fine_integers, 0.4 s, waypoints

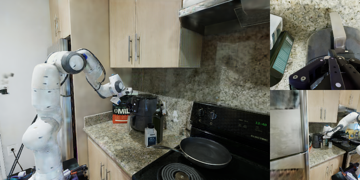R 617 173 215, 44 -8 -90, 14 99 -2, 0. Camera -32 -728 569, 60 78 -15, 79 -61 1
61717,17346,21506,1759,26792,-674,0

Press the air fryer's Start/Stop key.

63553,18308,20677,1972,27026,-485,0
